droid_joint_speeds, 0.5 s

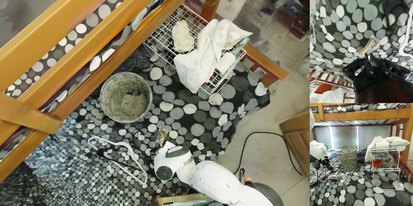R joints 6 11 25 -146 -81 162 100, 396 267 110, 39 -3 -92, -11 99 -8, 16. Camera 310 311 1411, 25 -2 -97, -8 -100 0

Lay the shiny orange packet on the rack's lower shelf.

[0.18, 0.07, 0.05, 0.06, 0.07, -0.33, 0.69, 0.25]
